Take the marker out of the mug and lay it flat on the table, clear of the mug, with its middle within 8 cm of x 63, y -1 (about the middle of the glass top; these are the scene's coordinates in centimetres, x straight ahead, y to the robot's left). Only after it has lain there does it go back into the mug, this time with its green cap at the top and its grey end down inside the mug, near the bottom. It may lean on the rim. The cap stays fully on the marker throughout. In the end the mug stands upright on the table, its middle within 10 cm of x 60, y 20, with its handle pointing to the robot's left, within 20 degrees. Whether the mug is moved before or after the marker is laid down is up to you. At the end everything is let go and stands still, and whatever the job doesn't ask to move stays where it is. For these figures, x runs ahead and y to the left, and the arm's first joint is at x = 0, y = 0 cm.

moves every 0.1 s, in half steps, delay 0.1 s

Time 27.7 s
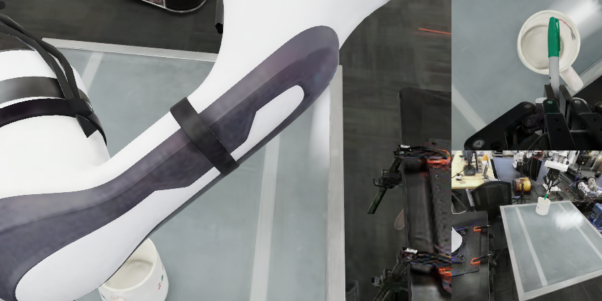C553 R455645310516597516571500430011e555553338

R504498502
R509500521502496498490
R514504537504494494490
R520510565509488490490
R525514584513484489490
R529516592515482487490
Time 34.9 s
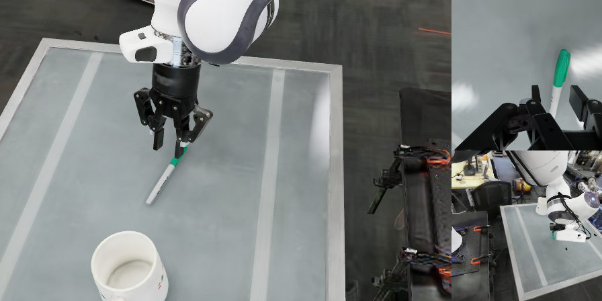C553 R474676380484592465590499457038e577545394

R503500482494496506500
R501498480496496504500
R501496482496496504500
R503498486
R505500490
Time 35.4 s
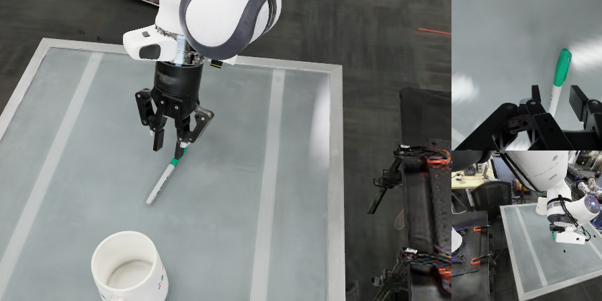C553 R474676379483591462591499458038e578546396

R506500496
R504500498
hold
R502498502
R502496502
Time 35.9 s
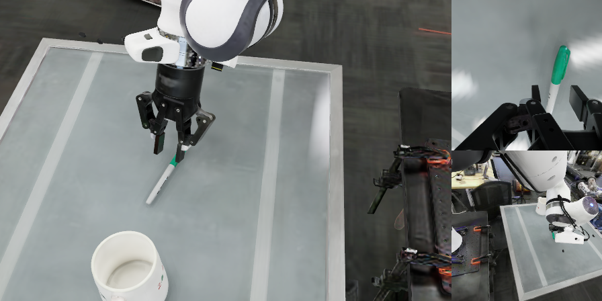C553 R474676378482590461591500458038e578546396

R502496502
R502496502
R502496502
R502496502
R502498502
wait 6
R510506503500502500500
R518512503
R518510505
R512516503502502500493
R506518502502502502493
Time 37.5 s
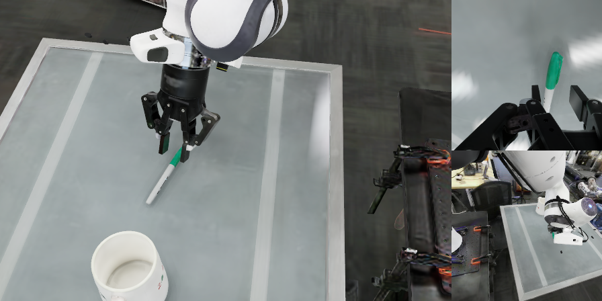C553 R477677379483591461591499457036e579545396

R502520500502502502495
R500524502
R498526504
R494528504
R492526502
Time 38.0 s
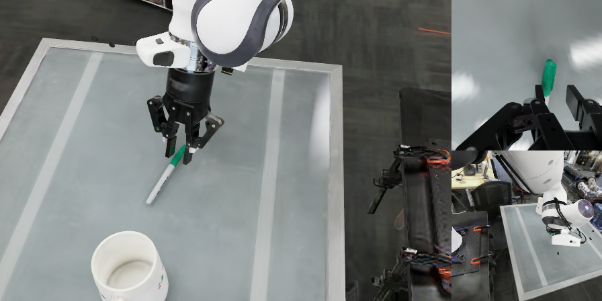C553 R478679379483591462590499457031e579546397

R490524499
R488522499
R488520499
R488518501
R488516499
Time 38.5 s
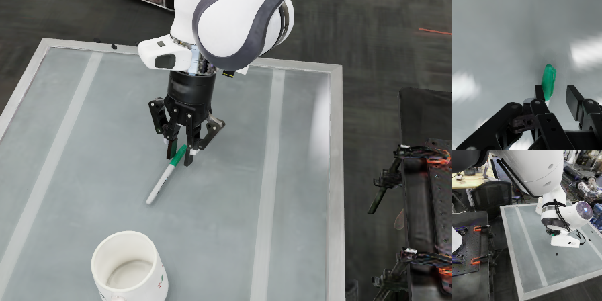C553 R478681379482591462590499456031e579546397

R490510501
R490506503
R494500504
R496500504
hold
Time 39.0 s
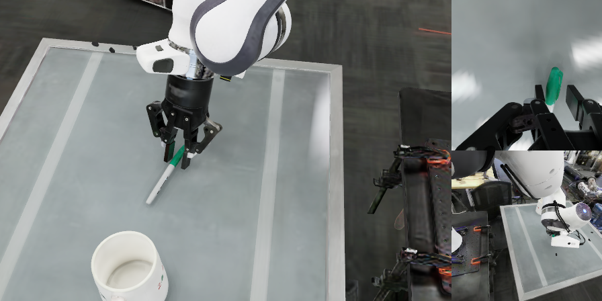C553 R477682379481591462590500456031e577548397

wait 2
R504500500
R504500500
R504500500
R504500500
R504500500
R504500500
R504500498500500498469
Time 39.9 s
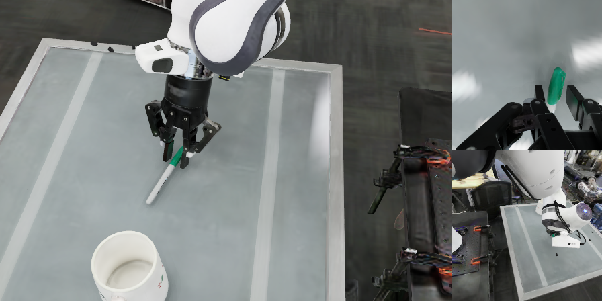C553 R477682379481591462590501457031e577548397

R504500498500500498469
R504500500500500498472
R504500500500500500482
R502502500500502500488
R502502500500502500488
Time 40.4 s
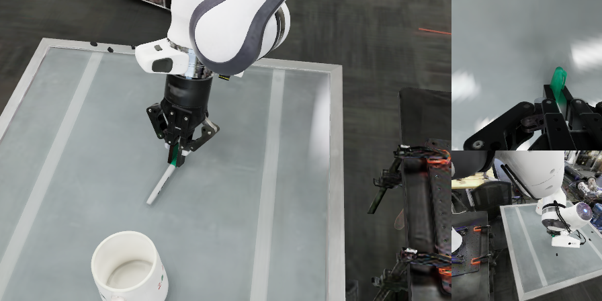C553 R477682379482591462590500457012e577548397

R502500500500502500488
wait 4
R502488500
R502476500
R502434494
R501392488
